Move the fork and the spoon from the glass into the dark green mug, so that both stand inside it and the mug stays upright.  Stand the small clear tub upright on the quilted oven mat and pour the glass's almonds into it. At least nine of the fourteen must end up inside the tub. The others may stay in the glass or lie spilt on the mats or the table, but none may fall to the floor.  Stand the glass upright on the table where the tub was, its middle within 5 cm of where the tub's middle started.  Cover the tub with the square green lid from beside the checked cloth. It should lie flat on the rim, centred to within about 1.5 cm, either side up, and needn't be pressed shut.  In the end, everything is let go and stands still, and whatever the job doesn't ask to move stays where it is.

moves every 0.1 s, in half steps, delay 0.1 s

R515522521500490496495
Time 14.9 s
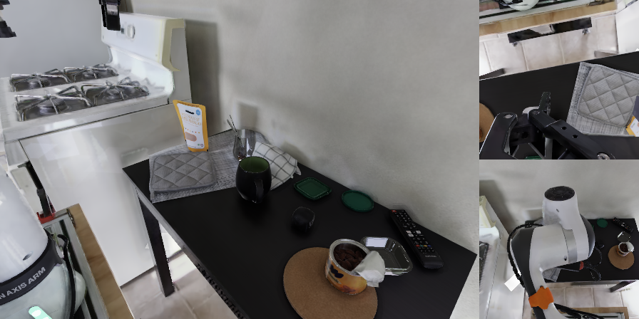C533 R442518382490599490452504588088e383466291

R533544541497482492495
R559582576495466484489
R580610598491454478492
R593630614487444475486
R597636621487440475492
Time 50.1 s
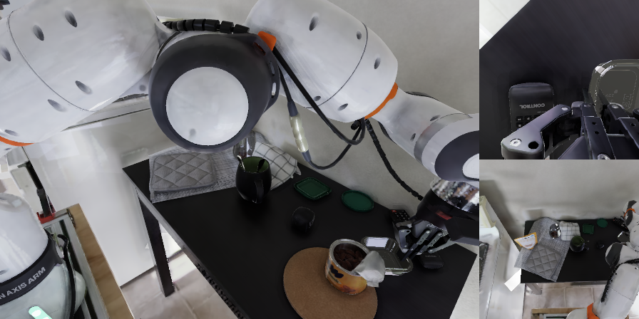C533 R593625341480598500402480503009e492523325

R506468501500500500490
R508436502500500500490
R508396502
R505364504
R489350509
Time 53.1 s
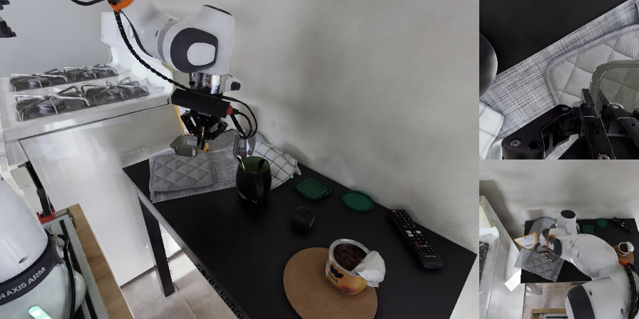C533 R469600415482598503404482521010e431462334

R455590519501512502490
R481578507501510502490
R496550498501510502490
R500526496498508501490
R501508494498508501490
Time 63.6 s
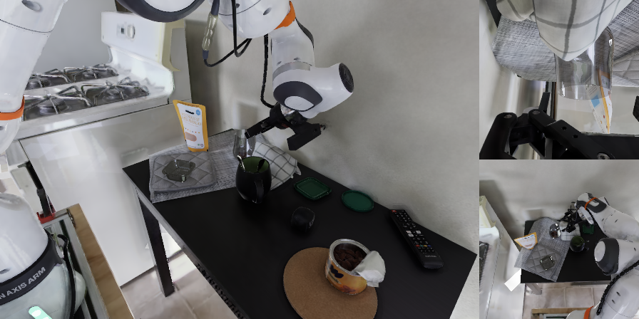C533 R513597440447565554429501429088e474490336

R497500495
R497502495
R498502497
hold
hold
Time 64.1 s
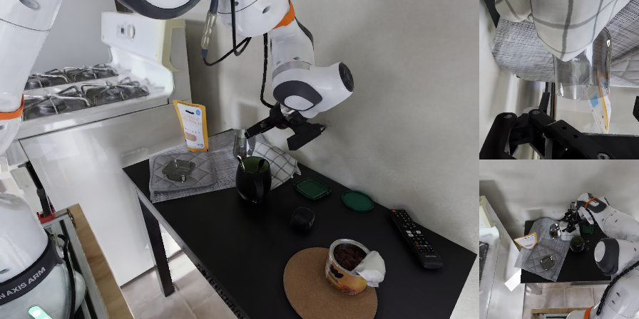C533 R513597440447566554429500429088e474489336

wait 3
R492512517
R485526528
R478536537
R479542542
R481544541
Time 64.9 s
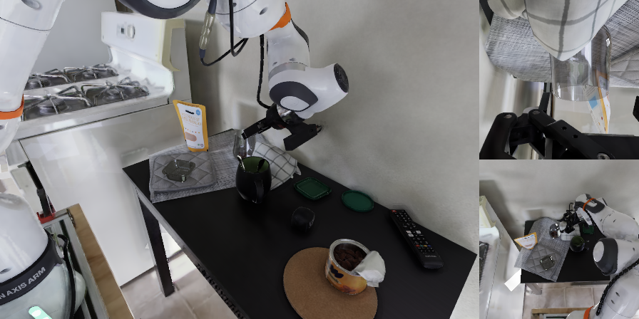C533 R510599441446566553430500429088e474490337

R484544538
R486542535
R486540535
R486538535
R487536536
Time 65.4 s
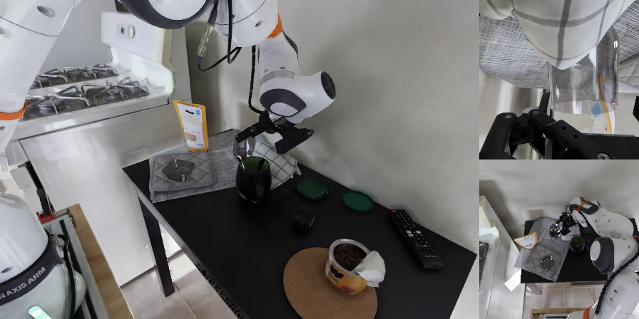C533 R505605446446566552430499429088e474492340

R493528530
R499520524
R503514520
R506510517
R505508516
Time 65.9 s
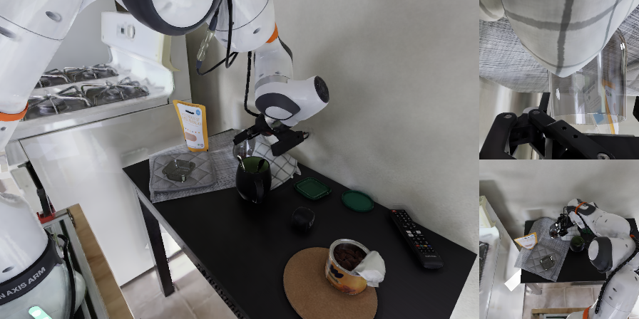C533 R504608448447566553429499429088e475494342

R506506513
R506502510
R506500506
R506498501
R502498499
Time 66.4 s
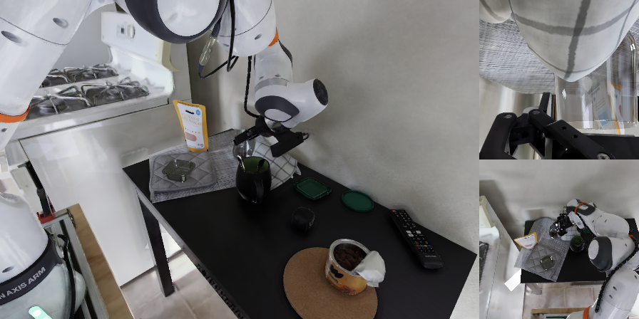C533 R504609450447566554429500430088e475495342

hold
R498498497
R498498497
R498498497
R498498497
R498498497
R498498497
R498498497
R498498497
R498498497
R498500497
hold
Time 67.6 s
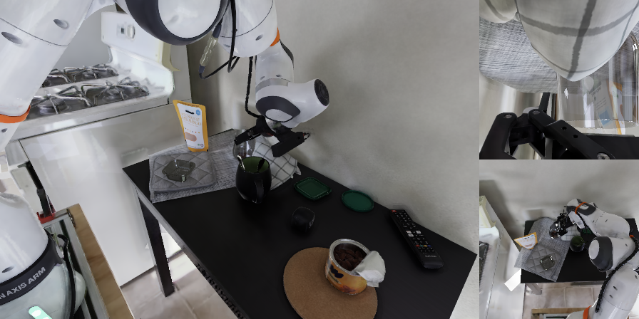C533 R505609450447565554429500430088e476496342

hold
R496500498498500501460
R494498494497500499460
R497498495497500499460
R497498495497500499460
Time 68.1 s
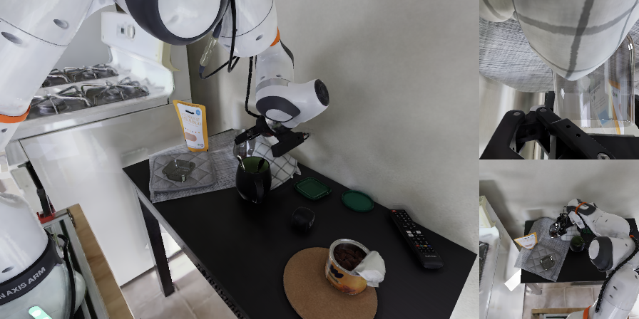C533 R504609450447565554429500430078e476495342

R498472497497500499460
R499444498497500499460
R480422484487504501490
R460408471475510502490
R414416438449520506490
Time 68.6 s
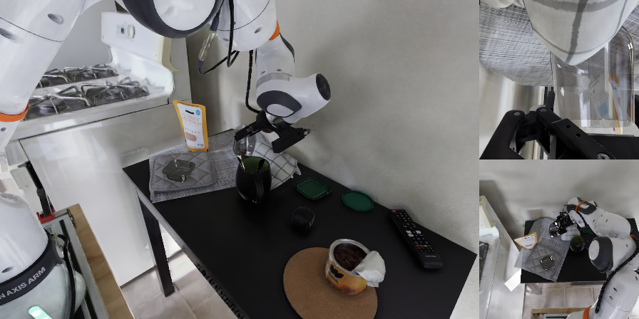C533 R504604450446565553429499430078e473492341

R373428410429526507490
R342448387412532506490
R332460374404534506490
R332480367402536502490
R337498364402538502490
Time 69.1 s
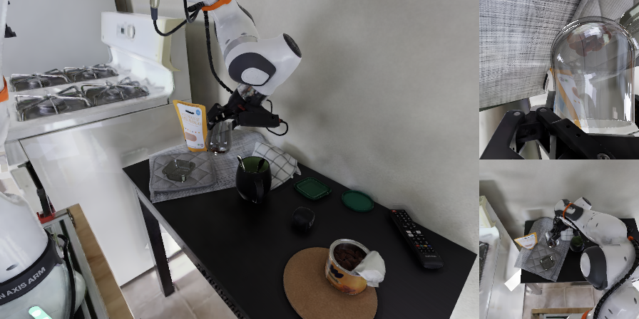C533 R477593435445580525422462451078e455475340

R350520370407538502490
R360536378411538501490
R383540396425534500490
R400538412433530499490
R428528434448524497490
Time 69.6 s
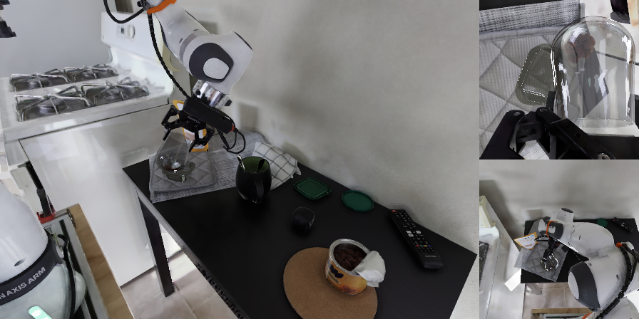C533 R449600414442581491419442492078e442468340

R450518451460518497490
R476506473475512494490
R494500487485508495490
R504496495491506494490
R506496499492504495490
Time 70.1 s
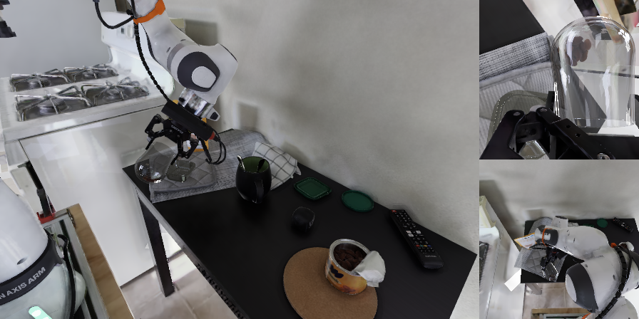C533 R442603408441579483419441506078e441468342

R507496500494504494490
R506496501494504494490
R504494502495502496490
R503494505
R503494505
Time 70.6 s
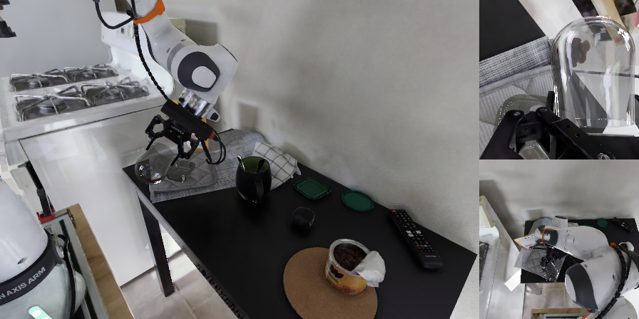C533 R442603408442579482419443509078e441468342

R504494502
R503496501
hold
hold
hold
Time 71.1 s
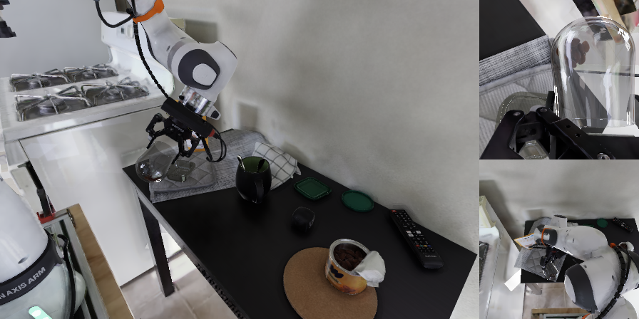C533 R443602408443580481418443509078e441468342

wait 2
R499506503485506502490
R499510506470512505490
R501518513446522508490
R502526525426528511490
R505530535417532514490
R509534541411534516490
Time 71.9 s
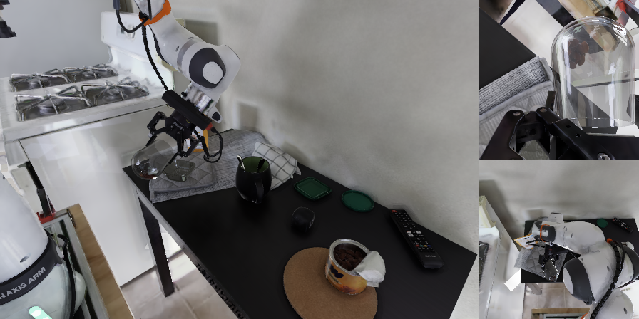C533 R442601407437569464422449537078e447475349

R512534542418534516490
R514534538424530514490
R514530534439524512490
R510524531450520510490
R505518530459518509490
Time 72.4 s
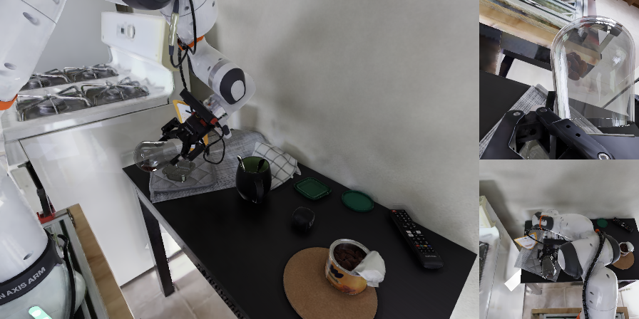C533 R445603410426545450434470569078e458493363

R501512528465516508490
R497510525469516510490
R494510525470518509490
R494512525470518509490
R495514522470518509490
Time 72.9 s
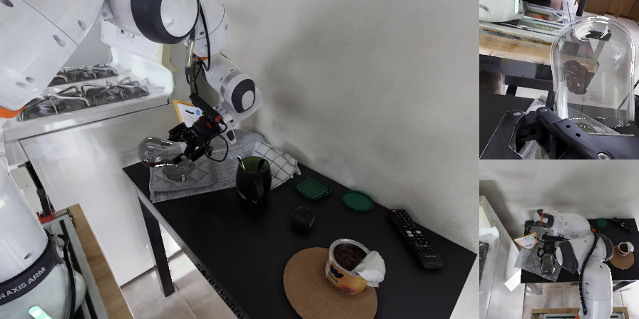C533 R446603412422534447439483578078e461503367

R495514522470518512490
R495514522470518512490
R494514520471516511490
R494516520475516509490
R493516519484512508490
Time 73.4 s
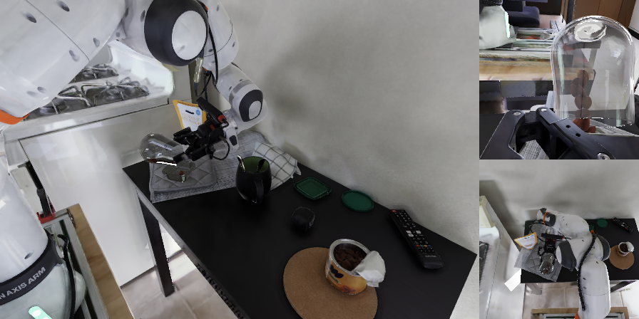C533 R447603412418523448446497584078e464511370

R490514518491510508490
R489512516495508508490
R489510516497506507490
R488510515499506506490
R488510515500506507490
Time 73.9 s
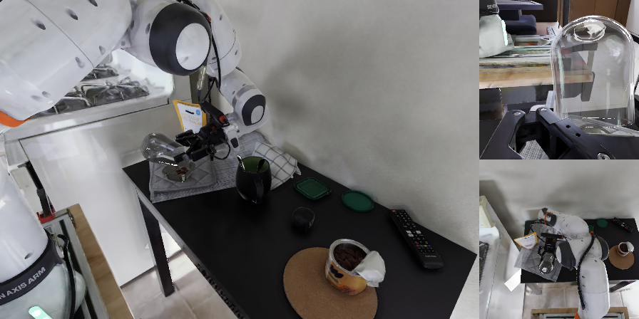C533 R448603413416519449448501585078e465515371

R489510509499504506490
R494510506
R497506502
hold
hold
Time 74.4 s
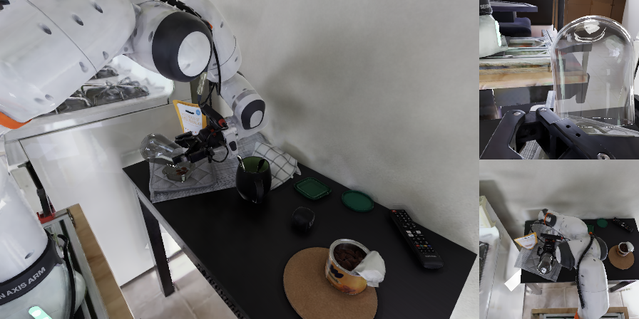C533 R446605415415517450450500587078e465517371

R503494501
R502496499
hold
hold
hold
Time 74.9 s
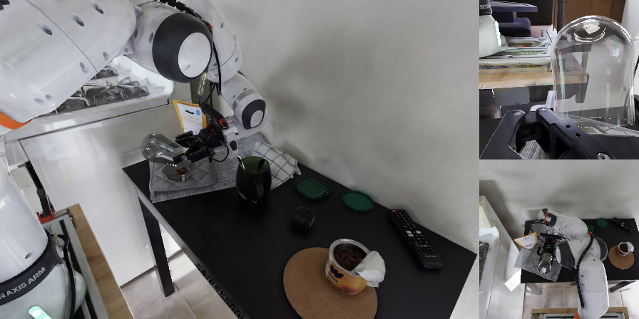C533 R446605415415517450450500586078e464515371

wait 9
R504488495498506482490
R512478493497510464490
R522458491493518436490
R528440485492524415490
R540422473491526402490
R550410459489528396490
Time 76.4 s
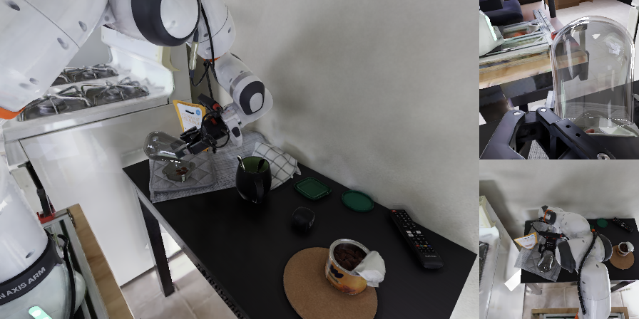C533 R451601415418538457461518590078e460501366

R580406436491524402490
R606406420491522411490
R630412409493520424490
R646420409494518433490
R654426415495516439490
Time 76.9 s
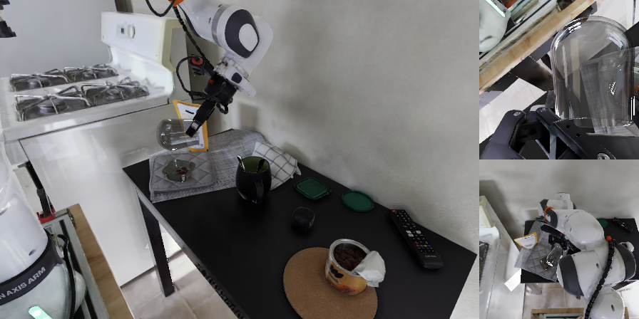C533 R472581402448577463494540591078e442471348

R657428423495516439490
R662432427495514439490
R666434429495514439490
R670444429494514438490
R675454428494514438490
